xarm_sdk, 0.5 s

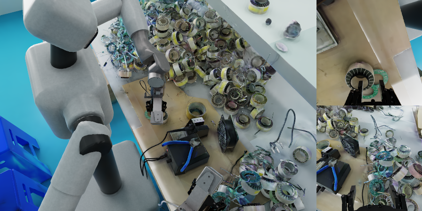R 263 -443 257, 76 30 -58, 37 -93 0, 70. L 286 11 55, -4 6 -100, -91 41 6, 34. Camera 18 -611 1018, 25 54 -80, 91 -41 0
right.set_servo_cartesian([263.5, -442.9, 257.3, -179.9, -54.5, 21.8])
right.set_gripper_position(850)
left.set_servo_cartesian([285.6, 11.1, 54.7, 176.6, 2.2, -114.3])
left.set_gripper_position(416)

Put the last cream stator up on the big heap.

left.set_servo_cartesian([284.5, 12.7, 34.0, 176.5, 2.2, -114.4])
left.set_gripper_position(422)
